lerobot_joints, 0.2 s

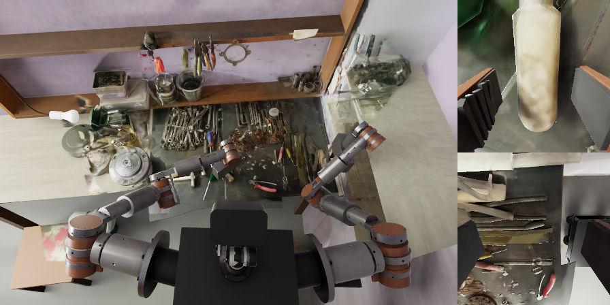R joints -52 97 137 -113 -39 131 38, 461 -447 184, 1 1 -100, -100 0 -1, 72. L joints -134 -103 149 -59 -31 92 -110, 470 41 30, 0 0 -100, 66 -75 0, 51. Camera -149 17 1300, 51 1 -86, 3 -100 0
{"right_j1.pos": -52.4, "right_j2.pos": 97.3, "right_j3.pos": 136.6, "right_j4.pos": -113.3, "right_j5.pos": -38.9, "right_j6.pos": 130.8, "right_j7.pos": 37.9, "right_grip.pos": 100, "left_j1.pos": -133.7, "left_j2.pos": -103.3, "left_j3.pos": 149.2, "left_j4.pos": -58.7, "left_j5.pos": -31.2, "left_j6.pos": 91.7, "left_j7.pos": -109.8, "left_grip.pos": 71}

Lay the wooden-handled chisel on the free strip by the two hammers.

{"right_j1.pos": -52.5, "right_j2.pos": 97.1, "right_j3.pos": 136.7, "right_j4.pos": -113.3, "right_j5.pos": -38.9, "right_j6.pos": 130.8, "right_j7.pos": 37.7, "right_grip.pos": 100, "left_j1.pos": -133.7, "left_j2.pos": -103.5, "left_j3.pos": 149.3, "left_j4.pos": -58.3, "left_j5.pos": -31.1, "left_j6.pos": 91.5, "left_j7.pos": -109.7, "left_grip.pos": 69}
